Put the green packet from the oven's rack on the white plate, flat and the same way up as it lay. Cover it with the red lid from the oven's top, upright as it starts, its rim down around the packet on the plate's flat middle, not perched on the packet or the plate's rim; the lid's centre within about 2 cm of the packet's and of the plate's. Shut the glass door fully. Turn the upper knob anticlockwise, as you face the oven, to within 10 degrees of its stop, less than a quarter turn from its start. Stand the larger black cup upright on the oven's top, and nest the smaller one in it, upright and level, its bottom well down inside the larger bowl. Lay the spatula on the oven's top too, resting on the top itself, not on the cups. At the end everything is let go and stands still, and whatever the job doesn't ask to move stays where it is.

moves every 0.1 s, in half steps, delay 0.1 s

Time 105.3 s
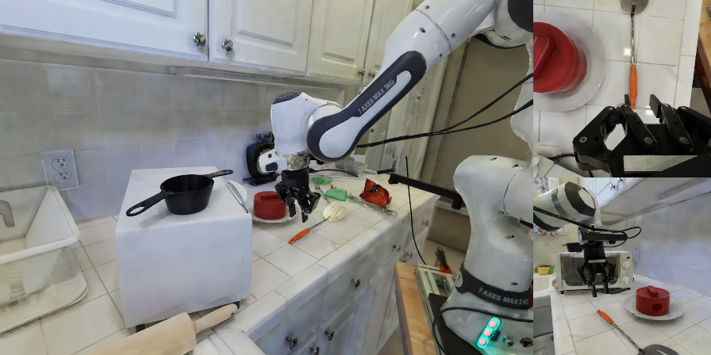C518 R526587427519596522576500435039e610460382

hold
hold
R501502504
R499502504
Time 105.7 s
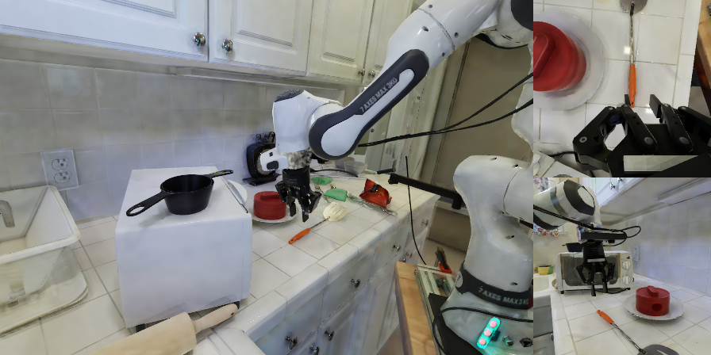C518 R527586427519596521576500435039e611459383

R499502504
R499502504
R499502504
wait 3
R509518514
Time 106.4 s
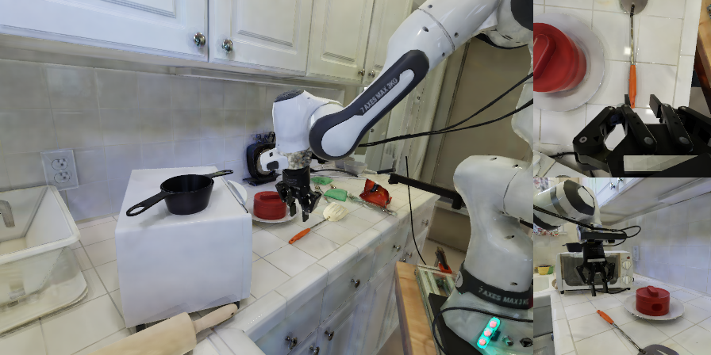C518 R527587427519596522576500435039e610459382

R518532527
R529552542
R537568552
R530556544
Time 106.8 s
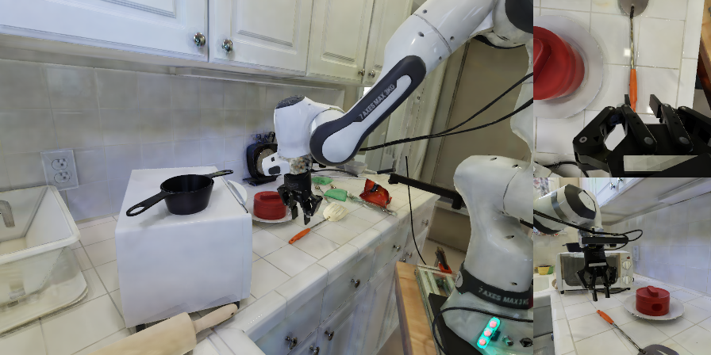C518 R530592431520595523575500434039e608460382

R525554535
R514550526
R511552523
R509556521
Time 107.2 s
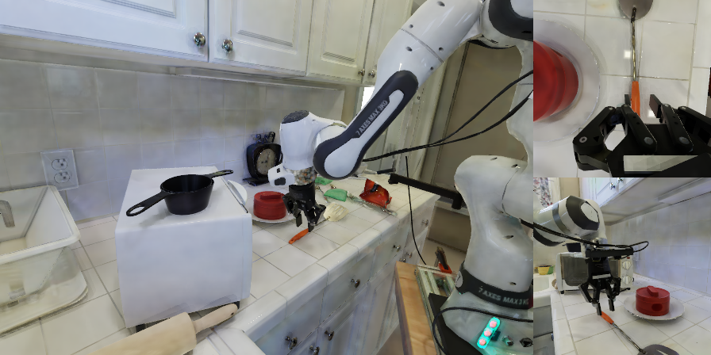C518 R533600435520595524575501434039e602461381

R506542516
R503526513
R500512510
R499506506
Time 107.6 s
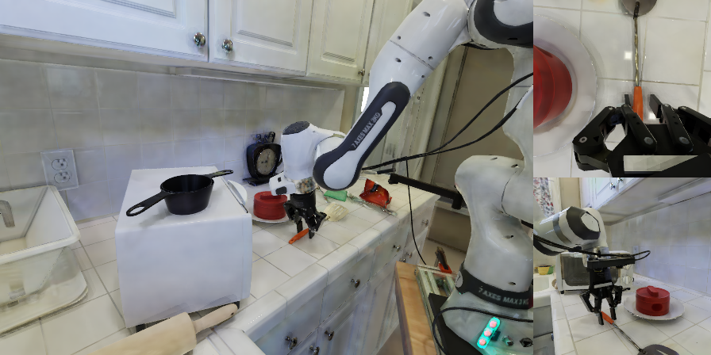C518 R534605436520595524576500435039e598462381

R499506506
R499506506
R499506506
R499504506
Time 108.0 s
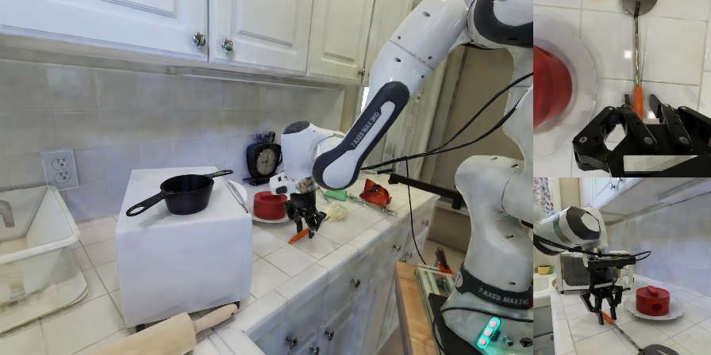C518 R534605436520595523576500435039e598462381

R501504506498502501461
R501504506498502500461
R501506504500502500464
R503502503500500500474
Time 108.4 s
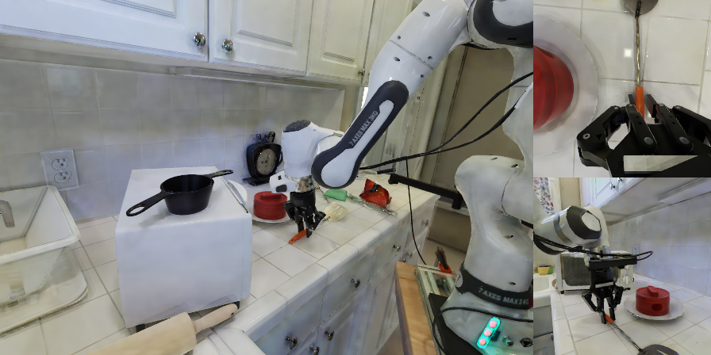C518 R534604437519596522575500434017e598462381

R500500500500500500483
R500500500500500500486
R500500500500500500486
R500500500500500500486
R500484500
R500468500
R503438497
R505408495
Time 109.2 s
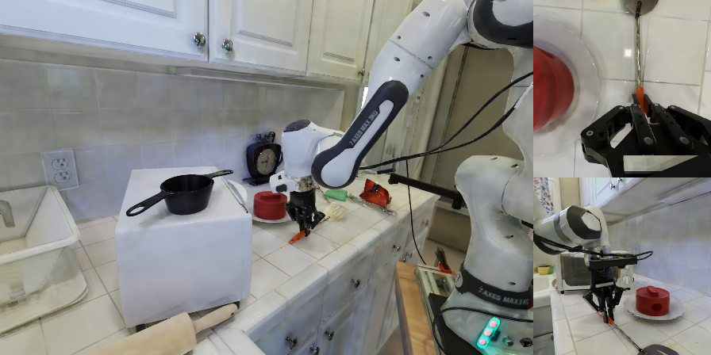C518 R534604437519596522575500434014e601462381

R516372485
R525348473
R534336463
R537332456
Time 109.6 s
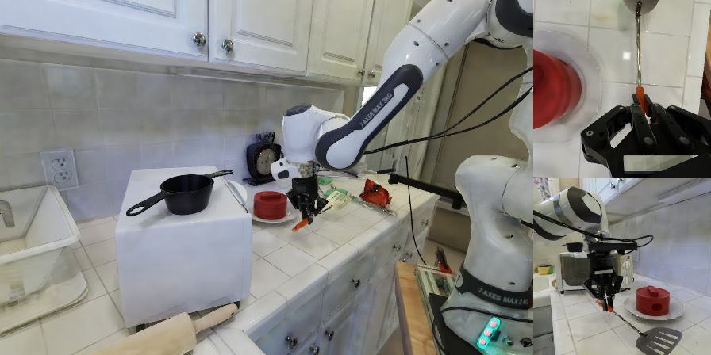C518 R536589436521595522576498435014e614460385

R541332456
R546334464
R548336470503502505490
R549338475505504503490
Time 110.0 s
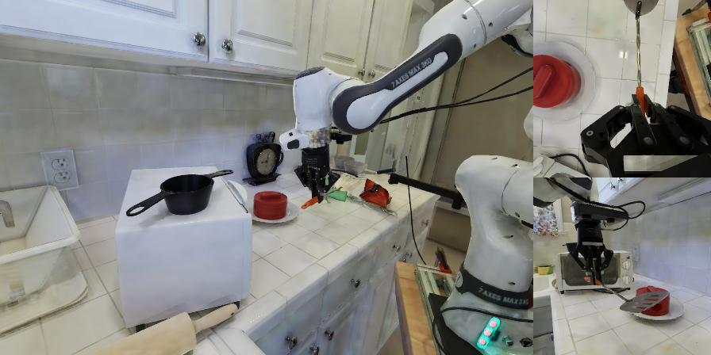C518 R540568429520596520576497435014e634460388

R540378487505504503490
R530420497508504502490
R522456503508504502490
R517474508509506498490
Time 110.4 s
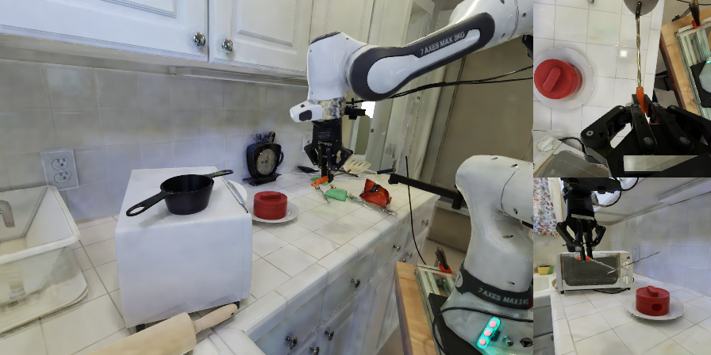C518 R543555426517597519577499436014e645462390

R517480508509506498490
R517482508509504498490
R513482507506504499490
R507484506
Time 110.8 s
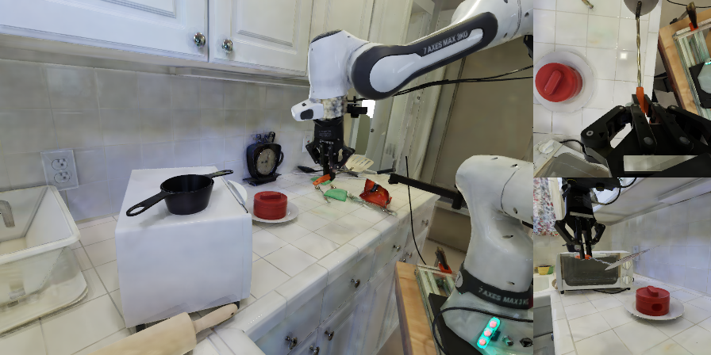C518 R545554426519596522576500435014e646462390

R505488503
R501494502
hold
hold
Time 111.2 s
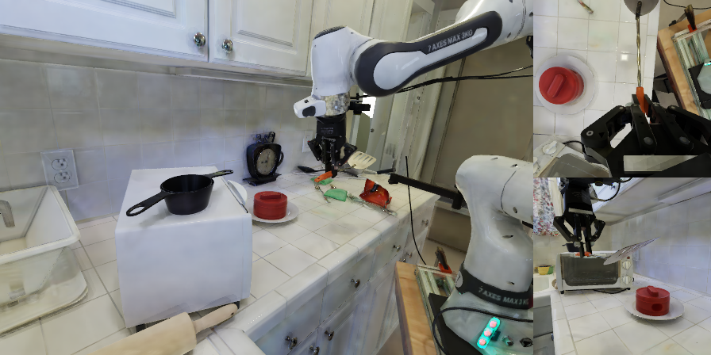C518 R545553427518596522575501434014e648463390

hold
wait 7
R496500499500498498490e494498499
R488496499500494500490e490496498
R478488499498486500490e485494494
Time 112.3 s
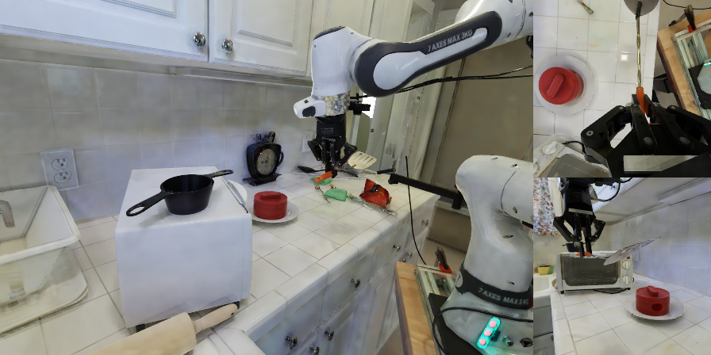C518 R546553427519596522575500434014e647463390

R461480499498478501490e476492488
R445472499496470501490e467488484
R429466497495462503490e456484479
R415462494494456501490e444482474
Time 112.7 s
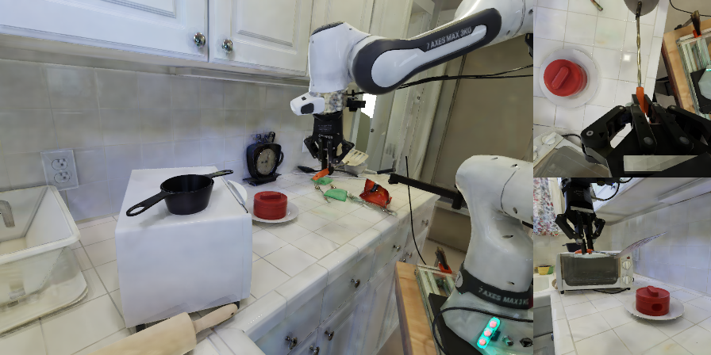C518 R541550427516596524583501444014e645462388

R403460491494448501490e435482470
R394460489494444501490e427482468
R384462485494438501490e422482467
R377462481494434499490e416484465
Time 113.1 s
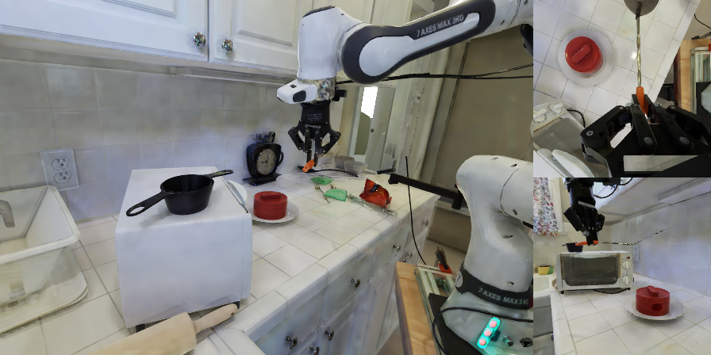C518 R527544424508596526595500469014e638460385

R370464477496430499490e411488466
R365466472496426499490e409490468
R360470466496424499490e406494471
R359474462496422499490e406498473
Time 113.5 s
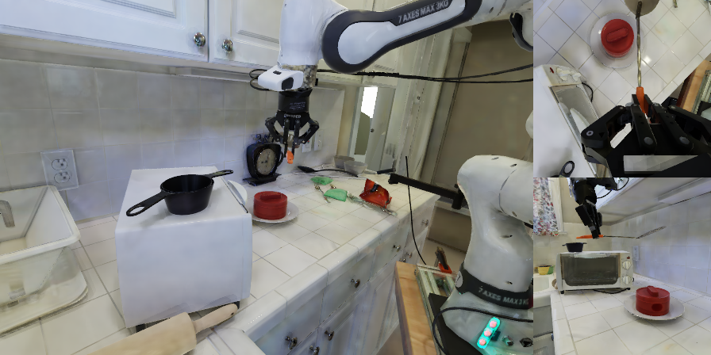C518 R510539419499596526600500505014e627458381

R358478458498422500490e405502475
R359482454498422500490e406506479
R362486450498424501490e410510482
R366488449498426501490e413512485
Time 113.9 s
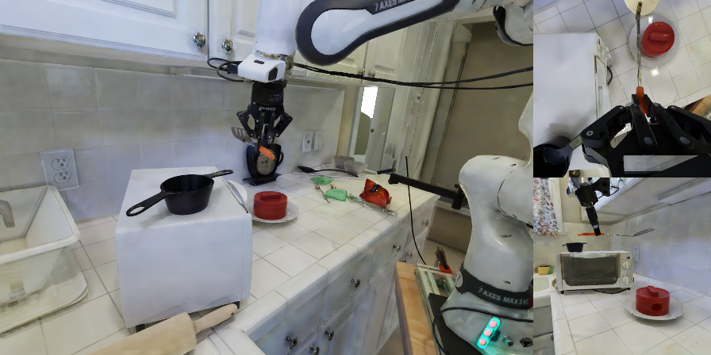C518 R491536412490596524590499544014e616458378

R372492451500430502490e416514488
R380494453499434504490e422516491
R390496453499438504490e430518493
R401498458497444503490e435518495
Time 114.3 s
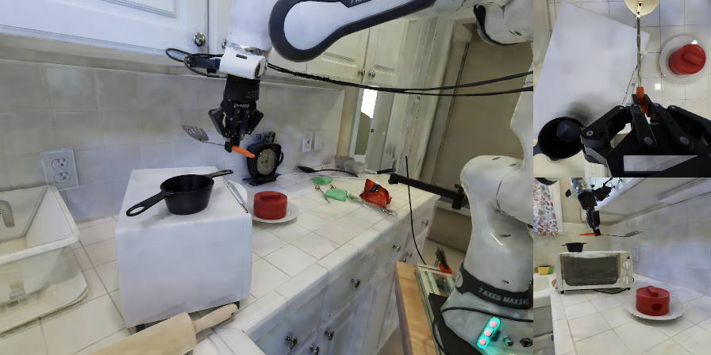C518 R475535404482596521570498571014e606460376

R412498462497452503490e443516497
R425498468497460505490e453514499
R438496475497468505490e463512499
R455496483497478505490e473510502
